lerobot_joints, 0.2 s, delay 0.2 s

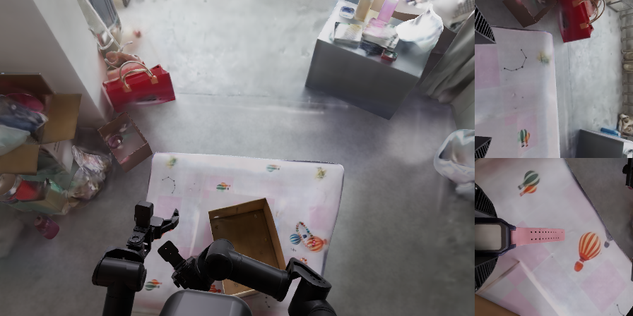R joints -37 -9 73 -99 -93 63 -64, 270 134 157, 24 29 -93, 77 -64 0, 42. L joints 12 9 1 -125 6 54 -5, 469 227 204, 80 -12 -58, -14 -99 2, 94. Camera 78 -49 1401, 45 2 -89, 8 -100 1
{"right_j1.pos": -37.4, "right_j2.pos": -9.1, "right_j3.pos": 72.6, "right_j4.pos": -98.5, "right_j5.pos": -92.8, "right_j6.pos": 63.5, "right_j7.pos": -63.9, "right_grip.pos": 45, "left_j1.pos": 12.4, "left_j2.pos": 8.6, "left_j3.pos": 0.9, "left_j4.pos": -125.0, "left_j5.pos": 5.8, "left_j6.pos": 53.7, "left_j7.pos": -5.3, "left_grip.pos": 100}

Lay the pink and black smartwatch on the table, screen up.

{"right_j1.pos": -38.5, "right_j2.pos": -7.6, "right_j3.pos": 79.0, "right_j4.pos": -90.0, "right_j5.pos": -80.5, "right_j6.pos": 60.4, "right_j7.pos": -48.9, "right_grip.pos": 0, "left_j1.pos": 12.4, "left_j2.pos": 8.6, "left_j3.pos": 0.9, "left_j4.pos": -125.0, "left_j5.pos": 5.8, "left_j6.pos": 53.7, "left_j7.pos": -5.3, "left_grip.pos": 100}
